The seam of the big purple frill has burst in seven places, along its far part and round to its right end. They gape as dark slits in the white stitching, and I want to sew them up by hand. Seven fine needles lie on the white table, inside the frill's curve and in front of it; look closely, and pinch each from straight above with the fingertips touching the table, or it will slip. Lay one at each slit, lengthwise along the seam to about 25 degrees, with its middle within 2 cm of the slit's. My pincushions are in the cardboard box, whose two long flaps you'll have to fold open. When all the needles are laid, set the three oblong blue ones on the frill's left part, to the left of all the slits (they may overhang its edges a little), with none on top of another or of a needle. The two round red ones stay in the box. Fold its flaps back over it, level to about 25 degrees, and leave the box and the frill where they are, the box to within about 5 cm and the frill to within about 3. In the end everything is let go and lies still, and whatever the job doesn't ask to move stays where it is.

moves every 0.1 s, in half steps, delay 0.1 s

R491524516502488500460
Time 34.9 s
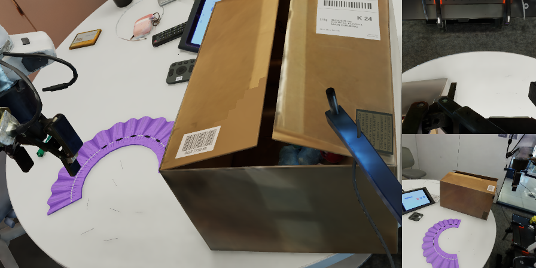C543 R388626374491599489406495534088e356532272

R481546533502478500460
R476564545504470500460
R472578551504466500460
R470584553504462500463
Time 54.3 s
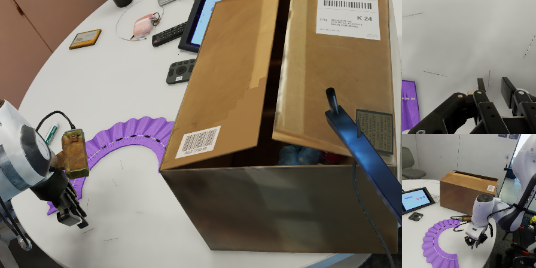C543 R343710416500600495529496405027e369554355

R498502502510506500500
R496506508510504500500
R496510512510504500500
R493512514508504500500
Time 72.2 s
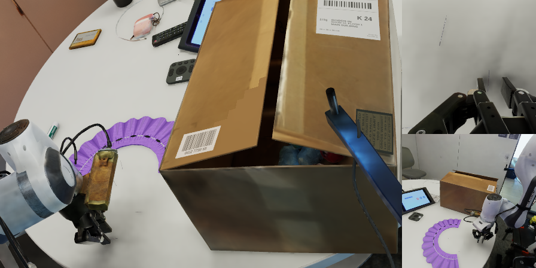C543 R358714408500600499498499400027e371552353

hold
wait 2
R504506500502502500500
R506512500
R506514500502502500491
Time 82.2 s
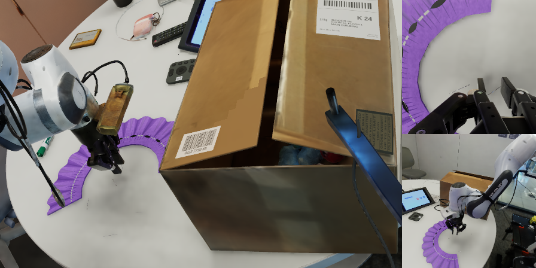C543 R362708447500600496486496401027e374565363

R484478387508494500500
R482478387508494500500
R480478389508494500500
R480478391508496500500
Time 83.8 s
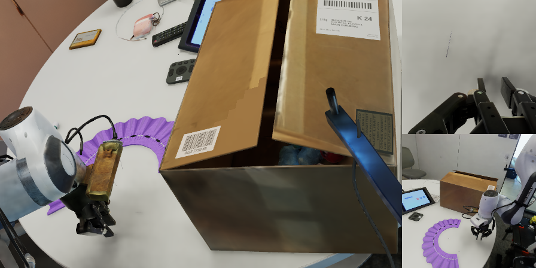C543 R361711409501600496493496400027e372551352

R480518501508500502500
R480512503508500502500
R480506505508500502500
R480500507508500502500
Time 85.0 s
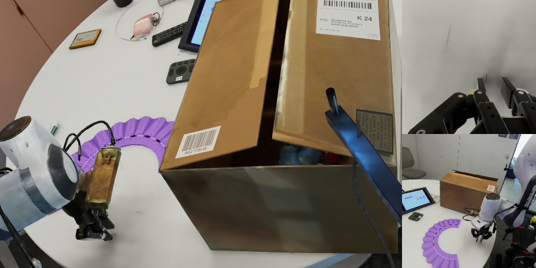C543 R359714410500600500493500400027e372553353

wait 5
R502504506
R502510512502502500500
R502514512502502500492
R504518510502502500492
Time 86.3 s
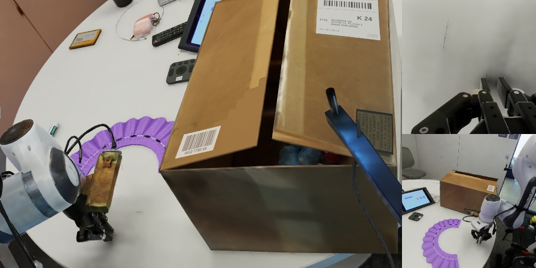C543 R358716410499600500493500400018e372554355

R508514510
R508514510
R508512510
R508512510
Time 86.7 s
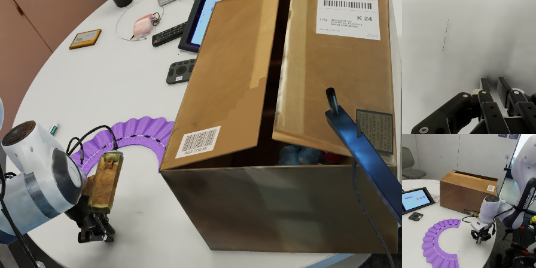C543 R358717410499600500493500400018e372555355

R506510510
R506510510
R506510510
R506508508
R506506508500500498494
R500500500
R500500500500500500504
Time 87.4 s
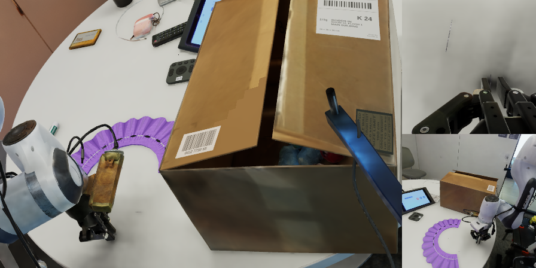C543 R358717411499600500493500400014e372555356

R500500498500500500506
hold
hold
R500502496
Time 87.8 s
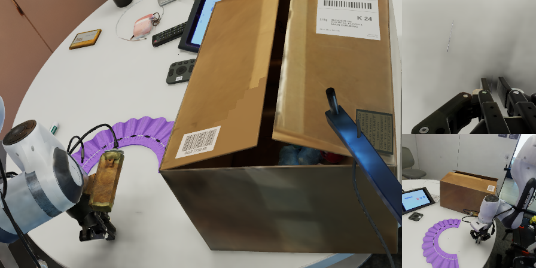C543 R358717411499600501493501400018e372555356

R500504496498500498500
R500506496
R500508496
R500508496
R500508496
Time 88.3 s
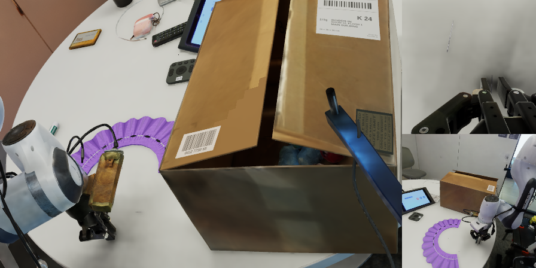C543 R358717411499600501493501400018e372555356

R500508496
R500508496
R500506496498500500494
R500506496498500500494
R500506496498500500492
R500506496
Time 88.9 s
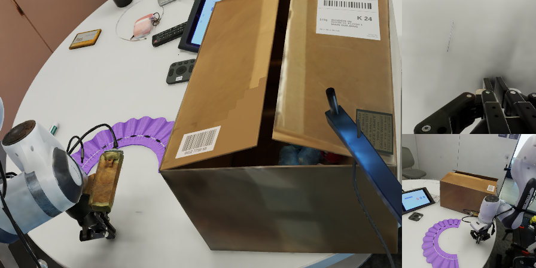C543 R358717411499600501493501400011e372555356

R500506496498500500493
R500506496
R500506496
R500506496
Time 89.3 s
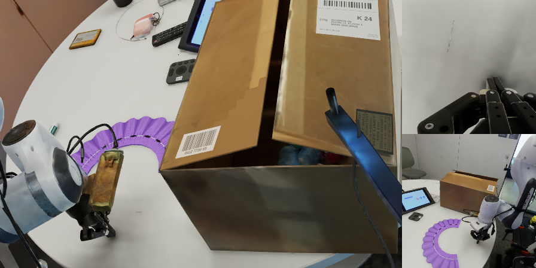C543 R358717411499600501493501400004e372556356

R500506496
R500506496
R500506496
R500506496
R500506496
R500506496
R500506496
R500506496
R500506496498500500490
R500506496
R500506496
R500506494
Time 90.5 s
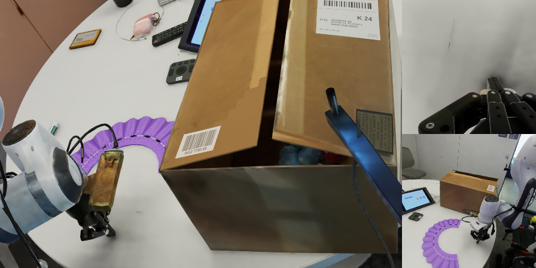C543 R358717411499600501493501400001e372555356

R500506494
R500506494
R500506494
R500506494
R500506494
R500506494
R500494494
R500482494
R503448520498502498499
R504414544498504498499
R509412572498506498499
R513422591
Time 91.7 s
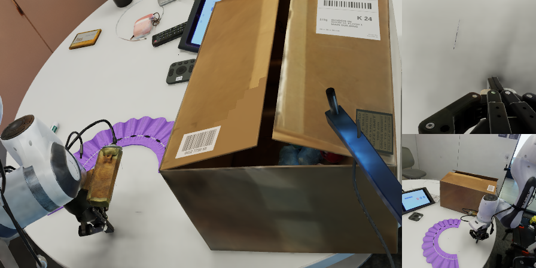C543 R358712416500600501490501400001e372555355

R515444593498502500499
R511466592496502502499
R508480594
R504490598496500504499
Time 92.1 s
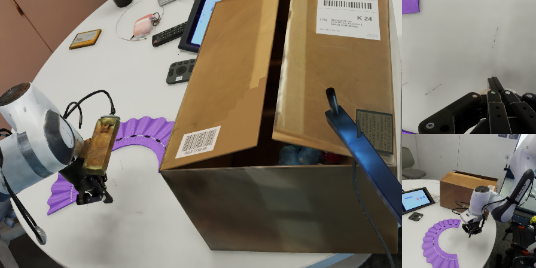C543 R360706428501600501487501401001e374554354

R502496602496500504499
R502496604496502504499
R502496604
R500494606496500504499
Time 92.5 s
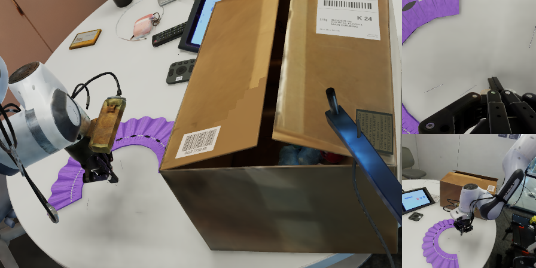C543 R362707444502600501484501401001e375561360

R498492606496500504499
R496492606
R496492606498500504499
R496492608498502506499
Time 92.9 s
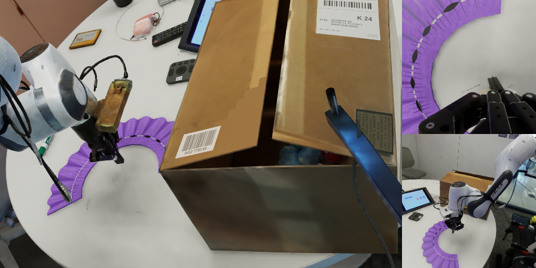C543 R364707458502600501483501402001e375569365

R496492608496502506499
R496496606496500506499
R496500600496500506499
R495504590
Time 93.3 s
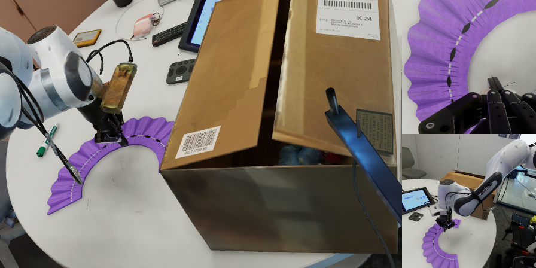C543 R365707472502600500480501402001e374580370

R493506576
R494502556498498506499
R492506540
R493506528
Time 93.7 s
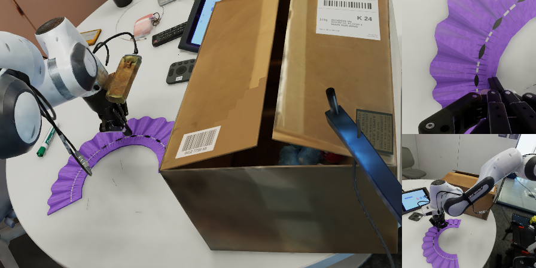C543 R365710480502600500478501402001e373590374

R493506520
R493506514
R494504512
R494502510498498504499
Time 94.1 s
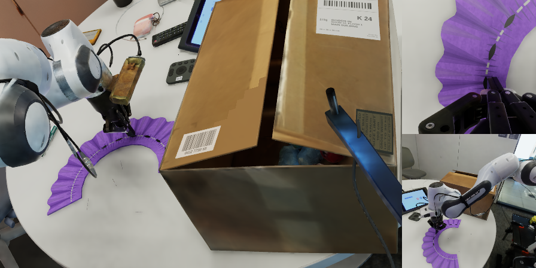C543 R365714482501600501478501402001e373594375

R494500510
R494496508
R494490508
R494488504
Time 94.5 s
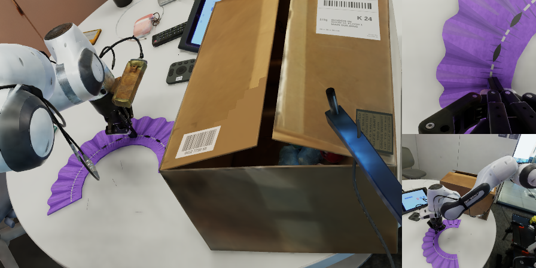C543 R365716483501600501478501403001e372597376

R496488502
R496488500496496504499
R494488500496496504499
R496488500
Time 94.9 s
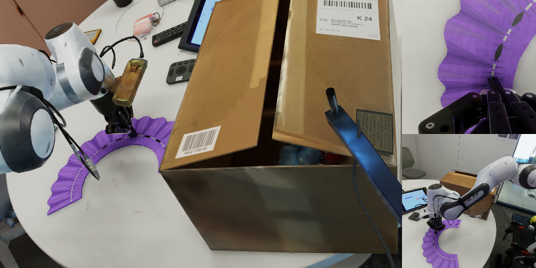C543 R365716483501600500478501402001e372598376

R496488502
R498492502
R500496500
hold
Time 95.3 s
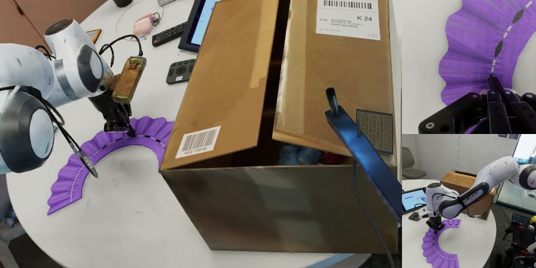C543 R364714484500600499479499402001e372598376

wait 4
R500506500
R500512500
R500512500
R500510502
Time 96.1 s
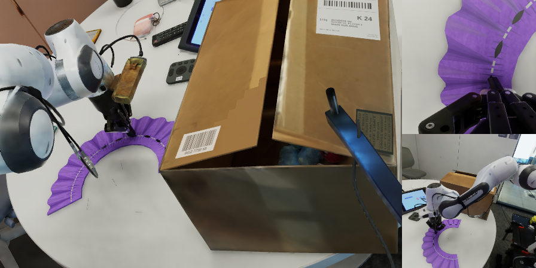C543 R364715483500600499480499402001e372598376

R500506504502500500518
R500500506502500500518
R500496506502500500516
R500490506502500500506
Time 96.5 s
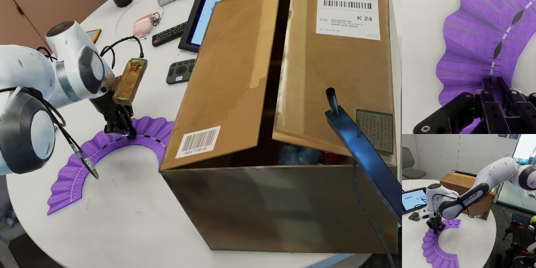C543 R364716483500600499479499402020e372599376

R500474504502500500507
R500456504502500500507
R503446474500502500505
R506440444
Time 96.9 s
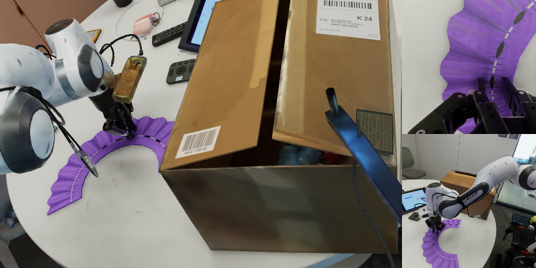C543 R364713485500600500479500402027e372596375

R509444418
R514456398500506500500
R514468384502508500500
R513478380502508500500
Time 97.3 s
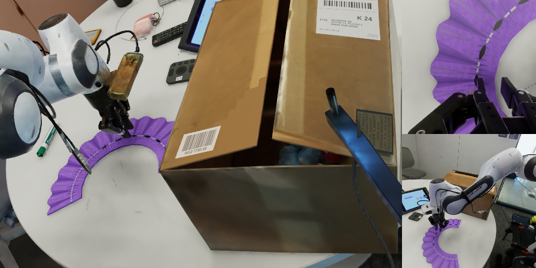C543 R366708478500600499480499402027e373587373

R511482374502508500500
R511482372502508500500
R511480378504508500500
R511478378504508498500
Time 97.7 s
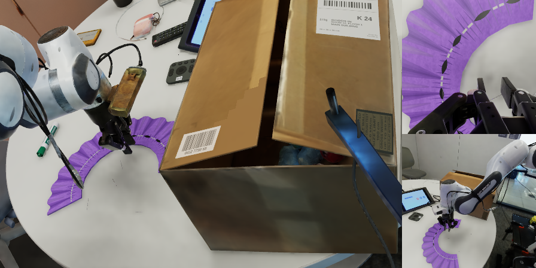C543 R369709461499600497478497403027e376574368

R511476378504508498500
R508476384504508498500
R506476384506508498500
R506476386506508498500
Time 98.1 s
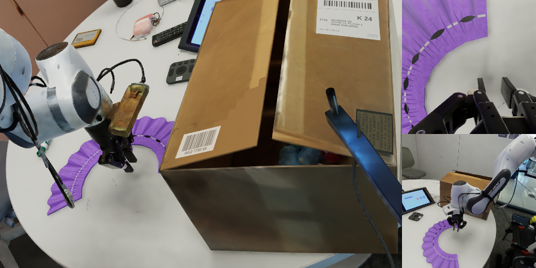C543 R371709447499600497476497403027e378565362

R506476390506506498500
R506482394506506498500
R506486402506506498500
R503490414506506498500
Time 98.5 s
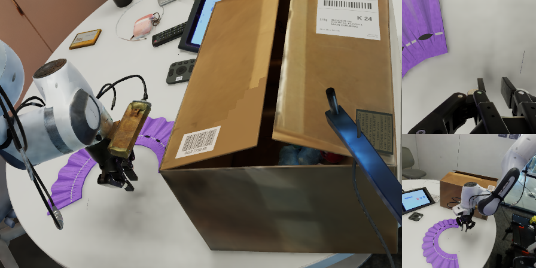C543 R373709433499600496473496404027e378559357

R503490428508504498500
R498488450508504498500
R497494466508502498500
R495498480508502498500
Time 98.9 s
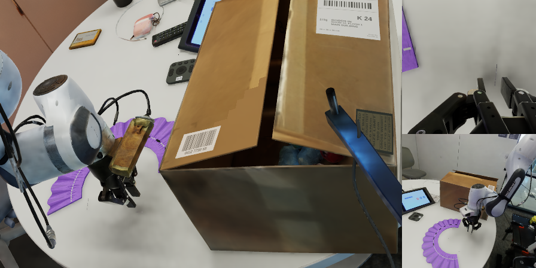C543 R374711424499600496472496404027e379556355

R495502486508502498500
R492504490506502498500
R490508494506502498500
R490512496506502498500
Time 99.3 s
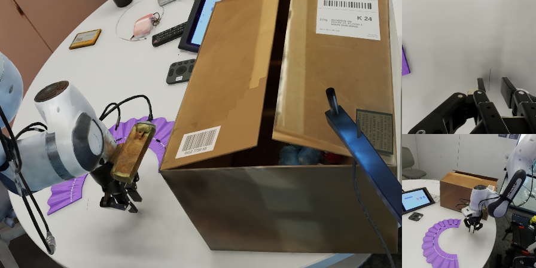C543 R375712422499600496471496404027e379556355

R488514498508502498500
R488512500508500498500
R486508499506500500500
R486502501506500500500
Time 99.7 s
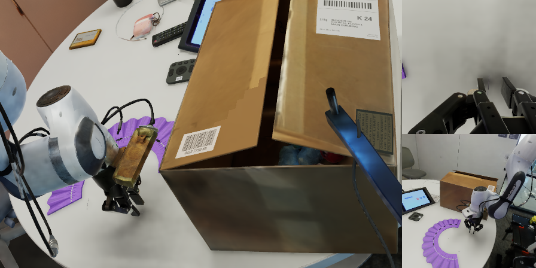C543 R375714421500600497471497404027e379557356

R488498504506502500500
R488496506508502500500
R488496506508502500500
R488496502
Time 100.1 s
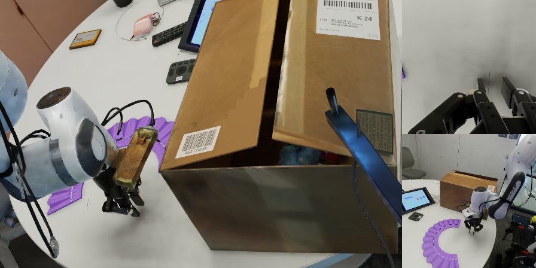C543 R375714422500600498471498404027e379557356

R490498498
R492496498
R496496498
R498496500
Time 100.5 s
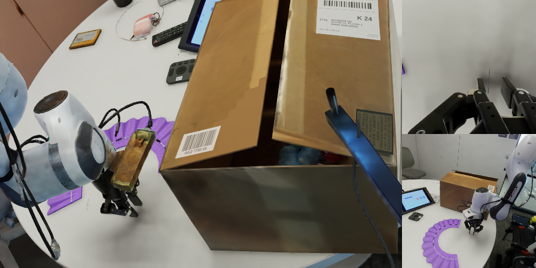C543 R373715422500600500470500404027e379557356

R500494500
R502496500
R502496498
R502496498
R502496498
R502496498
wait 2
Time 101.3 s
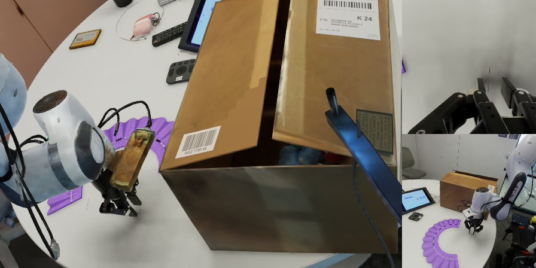C543 R373714422499600500470500405027e379557356

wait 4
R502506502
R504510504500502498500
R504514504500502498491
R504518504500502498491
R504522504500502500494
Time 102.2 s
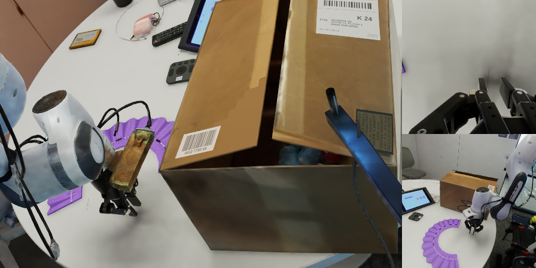C543 R373714422500600500470500405017e379557356

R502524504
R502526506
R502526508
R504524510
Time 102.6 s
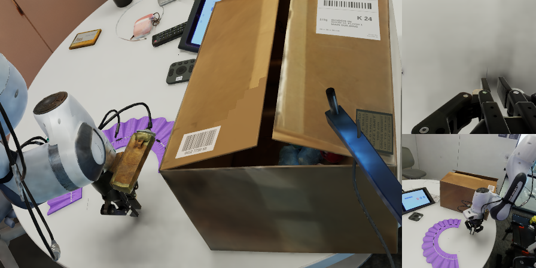C543 R373715421499600499470499405017e379557356

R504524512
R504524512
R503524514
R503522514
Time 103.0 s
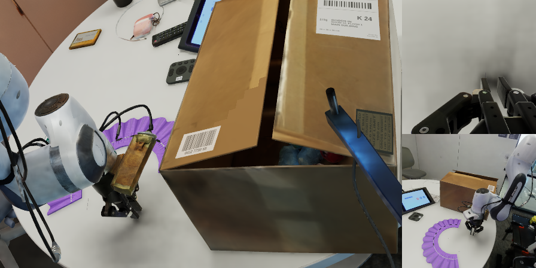C543 R373716421499600499470499405017e379558356

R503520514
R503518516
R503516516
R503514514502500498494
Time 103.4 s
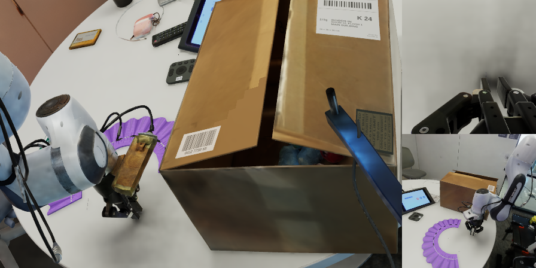C543 R374717421499600500470499405017e379558357

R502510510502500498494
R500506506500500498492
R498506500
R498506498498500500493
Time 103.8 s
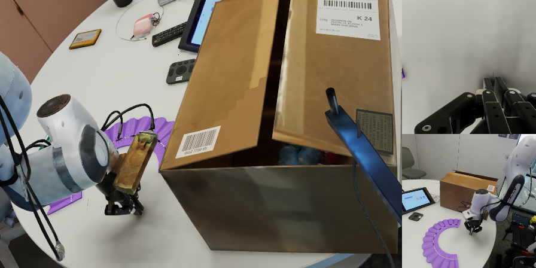C543 R374717423500600501469501405007e378559358

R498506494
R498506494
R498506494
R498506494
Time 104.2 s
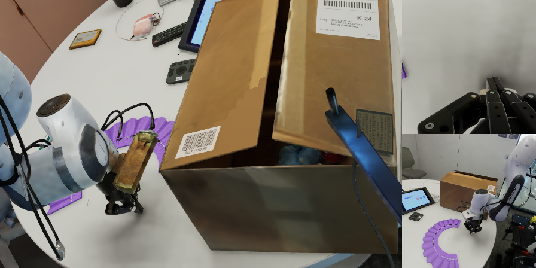C543 R374717423500600501469501405003e378559358

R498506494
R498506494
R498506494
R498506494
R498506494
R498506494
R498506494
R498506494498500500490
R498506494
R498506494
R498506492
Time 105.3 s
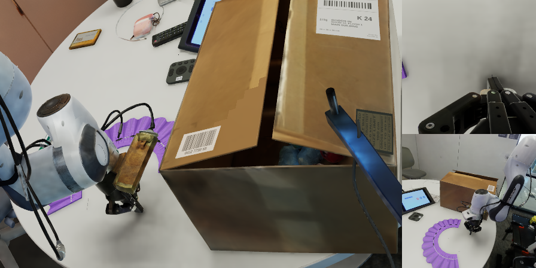C543 R374717423500600501469501405001e378559358

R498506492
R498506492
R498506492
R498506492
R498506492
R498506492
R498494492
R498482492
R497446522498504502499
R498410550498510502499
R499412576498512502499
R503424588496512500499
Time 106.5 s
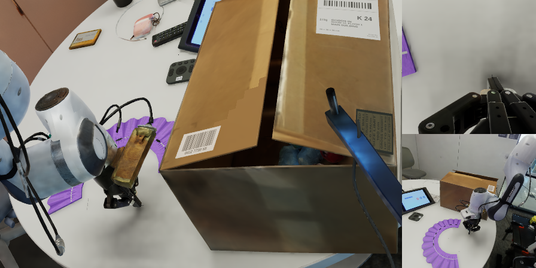C543 R374713428500600502468502405001e378559357

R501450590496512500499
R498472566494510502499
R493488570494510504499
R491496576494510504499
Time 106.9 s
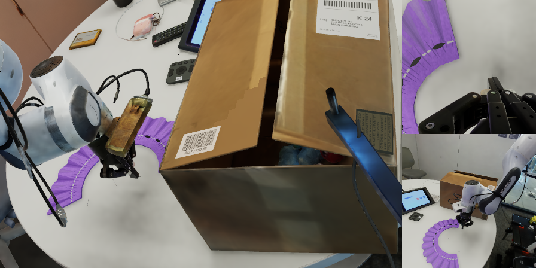C543 R375706442502600502463503407001e378560358

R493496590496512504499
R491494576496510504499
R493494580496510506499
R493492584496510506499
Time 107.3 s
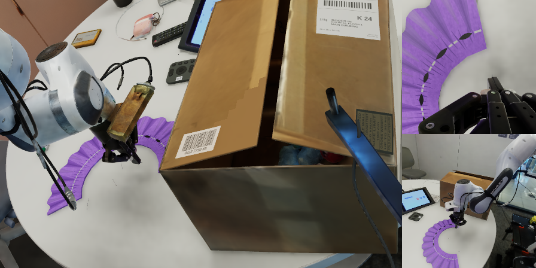C543 R375707453502600502459503409001e378566363

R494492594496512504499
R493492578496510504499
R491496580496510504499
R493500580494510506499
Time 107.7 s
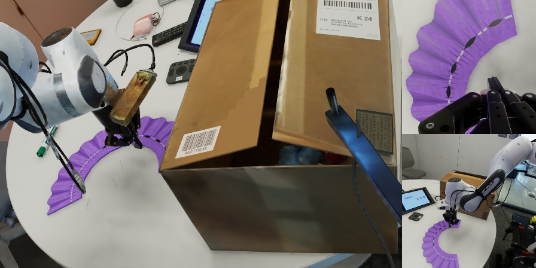C543 R375707464502600502456503410001e377573367

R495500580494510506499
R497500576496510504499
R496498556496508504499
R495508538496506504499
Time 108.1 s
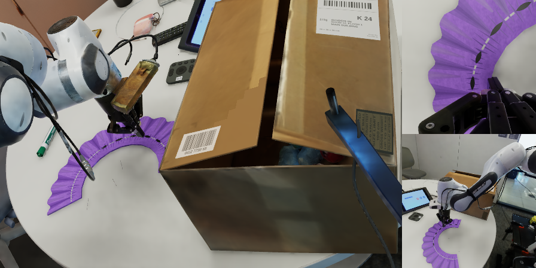C543 R375708475502600501452502412001e376582371

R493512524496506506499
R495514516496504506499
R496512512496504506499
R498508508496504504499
